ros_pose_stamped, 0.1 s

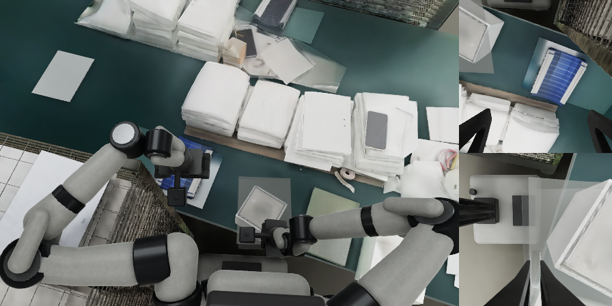R 165 -42 188, 0 30 -96, 100 1 0, 9. L 304 184 389, 1 -4 -100, -3 100 -4, 89. Camera 25 52 1212, 38 2 -92, 5 -100 0
right_pose: {position: {x: 0.1648, y: -0.0419, z: 0.1879}, orientation: {x: -0.697, y: -0.701, z: -0.104, w: 0.107}}
right_gripper: {position: 0.0086}
left_pose: {position: {x: 0.3039, y: 0.1838, z: 0.3889}, orientation: {x: -0.013, y: 1.000, z: -0.022, w: 0.005}}
left_gripper: {position: 0.0890}

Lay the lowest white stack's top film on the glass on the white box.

right_pose: {position: {x: 0.1665, y: -0.0411, z: 0.1879}, orientation: {x: -0.697, y: -0.701, z: -0.108, w: 0.106}}
right_gripper: {position: 0.0000}
